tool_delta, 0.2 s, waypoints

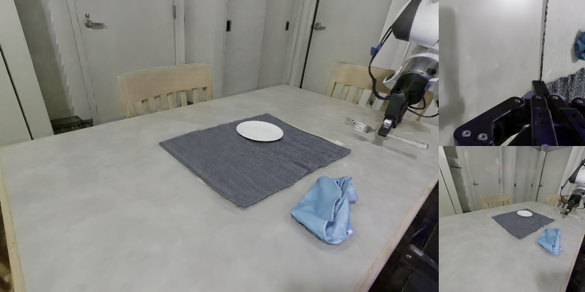R 451 260 596, -52 69 -50, -53 -72 -44, 2. Camera 325, 2 48 88, 100 -5 0

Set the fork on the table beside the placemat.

R506485502493497498498
